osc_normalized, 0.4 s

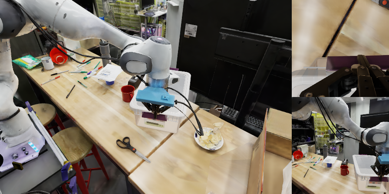R 447 -444 165, -3 -2 -100, -48 88 0, 0. Camera 22 -794 699, 57 55 -62, 69 -72 0

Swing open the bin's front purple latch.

[-0.005, -0.001, 0.045, 0.003, -0.005, -0.001, 1.00]
